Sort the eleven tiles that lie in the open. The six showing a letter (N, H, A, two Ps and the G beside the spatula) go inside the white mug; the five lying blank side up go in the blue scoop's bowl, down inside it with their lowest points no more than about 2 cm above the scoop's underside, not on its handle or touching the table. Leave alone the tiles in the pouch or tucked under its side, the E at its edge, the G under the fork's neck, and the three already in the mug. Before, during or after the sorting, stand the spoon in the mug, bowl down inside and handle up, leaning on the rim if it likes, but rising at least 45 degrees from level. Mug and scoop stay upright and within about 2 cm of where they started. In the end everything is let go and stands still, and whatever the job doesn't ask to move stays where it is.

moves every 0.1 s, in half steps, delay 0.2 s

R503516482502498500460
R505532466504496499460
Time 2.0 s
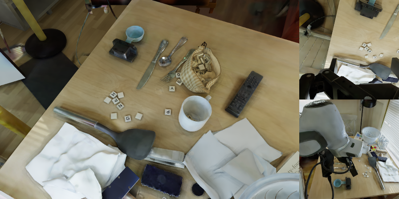C562 R464573376493596474599504487088e498472501

R506550444506494500460
R507562423507492498460
R507564417507492498465
R506568411509492498475
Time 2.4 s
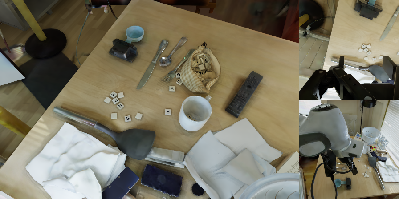C562 R465577374493597476599504488061e498472496

R504568410509490498485
R505568408509490498494
R503552424507492498500
R503552424505492497500
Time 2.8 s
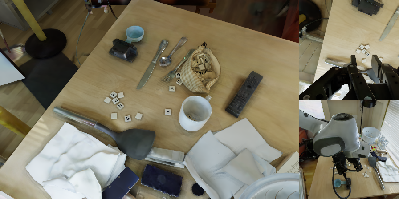C562 R466586364495598481600504492031e496472480

R506554421505490497500
R507560415507490498500
R506550427504492499500
R507556425506492500500
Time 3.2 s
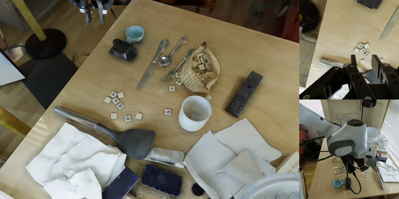C562 R467594355496599485600503495031e495475467

R507558423507490498500
R509562418507490496500
R507552432507492496500
R508554430509492496500
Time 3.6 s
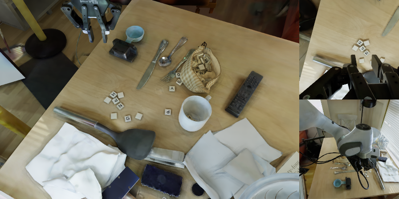C562 R468602346496599487600504498031e494480454

R510556428509490496500
R512562422509490496500
R510552437509492496500
R509556434509492496500
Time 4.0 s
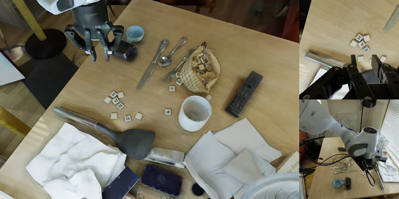C562 R469610337497599490600503502031e494487443

R508558430510492494500
R509560426510490494500
R506548437507492496500
R504548443507492496500
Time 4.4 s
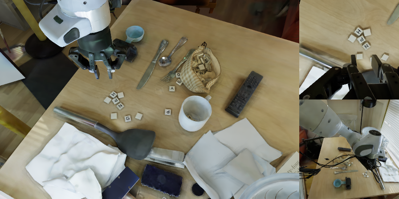C562 R470618328497600494600503505031e494495434

R504542452507494496500
R505538458508494494500
R504534462505494495500
R504526470505496495500
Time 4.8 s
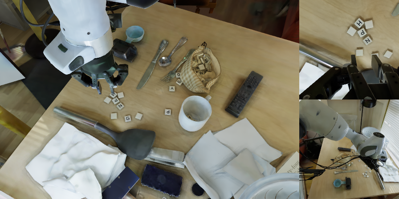C562 R471625321497600497600503507031e493503426

R502522478503496495500
R502520484503496495500
R503520486503496495500
R503520488503496495500
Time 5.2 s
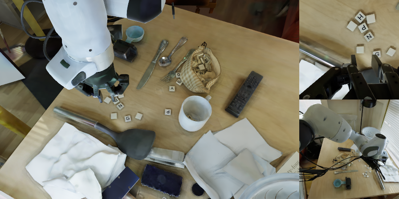C562 R471629317497600498600503509031e493508422

R505520489503496495500
R504520491503498495500
R504514493503498495500
R503510495503498495500
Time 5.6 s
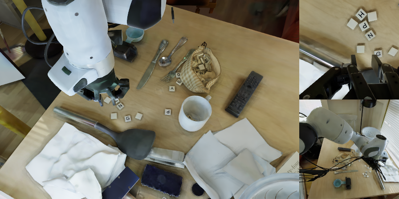C562 R472632316498600499600502509031e493511421

R503504497501498494500
R502502499501498494500
R502500499501498494500
R502500499501498494500
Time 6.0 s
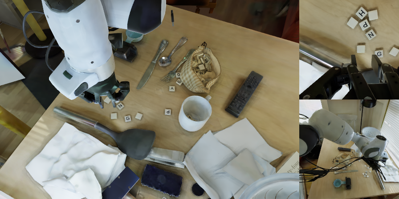C562 R472633315498600499600502510031e493513420

R502500500
hold
hold
hold
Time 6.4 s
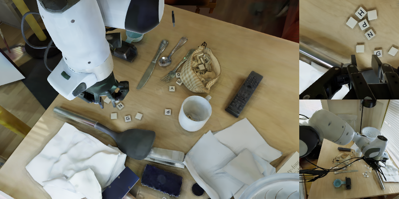C562 R472633315500600500599500510031e492513420

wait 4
R503520495
R507538489
R505556489
R503566488
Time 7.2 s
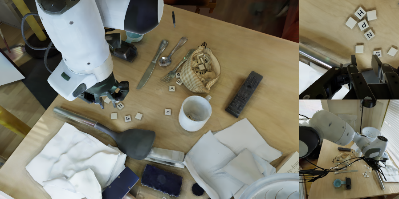C562 R472634315500600500599499511031e491514419

R501564488
R500556485
R498538485
R498528485
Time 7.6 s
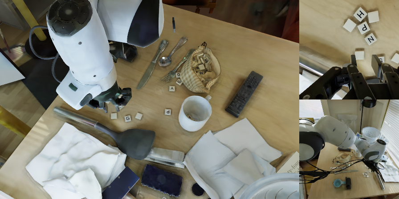C562 R473642316501600502599499511031e491519417

R498524485
R497518487
R497518487
R499520489
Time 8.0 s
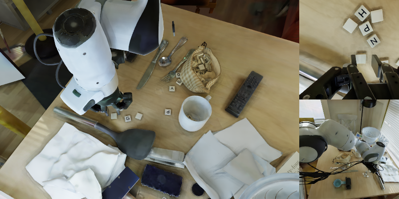C562 R473647315501600502599499511031e491522415

R499516489
R499516489
R499516489
R499514489
